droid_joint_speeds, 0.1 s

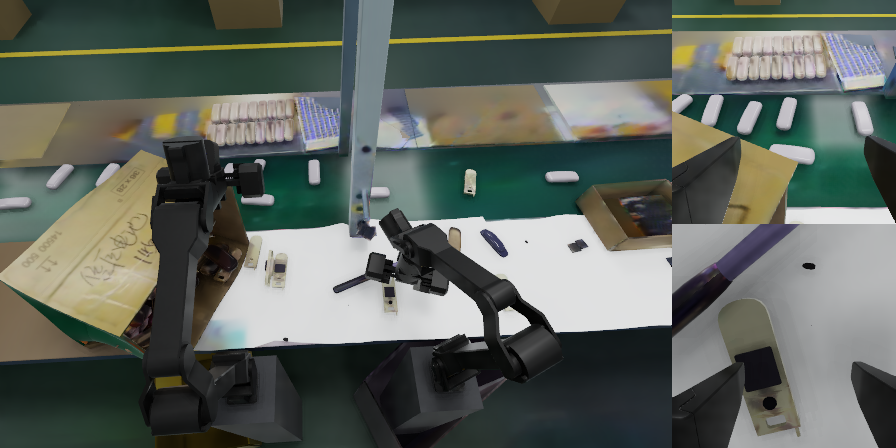R joints 23 77 47 -55 3 40, 209 -153 61, 10 -2 -99, -30 -95 -1, 55. L joints 0 67 78 -42 0 0, 353 235 336, 86 1 -51, 1 -100 -1, 63. Camera -154 27 894, 55 -3 -84, -5 -100 0

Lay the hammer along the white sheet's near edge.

[-0.48, 0.49, 0.69, -0.38, -0.02, 0.64, 0.35, 0.00, 0.00, 0.00, 0.00, 0.00, 0.00, 0.26]
